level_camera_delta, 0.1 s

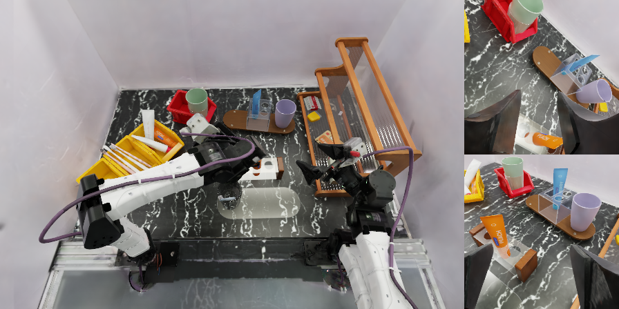R 223 622 369, -60 -5 80, 80 1 60, 90. L -49 588 416, -30 29 91, 75 -52 41, 39. Camera 849, -2 86 51, 100 2 0

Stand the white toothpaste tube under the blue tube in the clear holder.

R500500500500500500501 L458505513490491492501
